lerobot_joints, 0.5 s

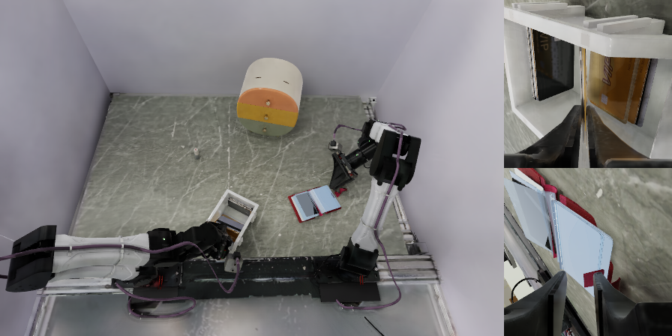R joints -17 135 95 -88 -39 -51, 292 -309 34, -27 74 -61, 21 -58 -79, 24. L joints -78 50 17 -7 -15 55, 123 75 75, 41 -66 -63, -63 29 -72, 4. Camera -175 35 938, 51 -5 -86, -3 -100 4
{"right_j1.pos": -17.3, "right_j2.pos": 135.4, "right_j3.pos": 95.4, "right_j4.pos": -88.2, "right_j5.pos": -38.8, "right_j6.pos": -50.8, "right_grip.pos": 26, "left_j1.pos": -77.6, "left_j2.pos": 50.3, "left_j3.pos": 16.8, "left_j4.pos": -6.9, "left_j5.pos": -15.0, "left_j6.pos": 55.4, "left_grip.pos": 4}

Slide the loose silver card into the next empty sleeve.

{"right_j1.pos": -17.3, "right_j2.pos": 135.4, "right_j3.pos": 95.4, "right_j4.pos": -88.2, "right_j5.pos": -38.8, "right_j6.pos": -50.8, "right_grip.pos": 27, "left_j1.pos": -79.5, "left_j2.pos": 48.2, "left_j3.pos": 13.8, "left_j4.pos": -7.2, "left_j5.pos": -18.0, "left_j6.pos": 53.4, "left_grip.pos": 0}
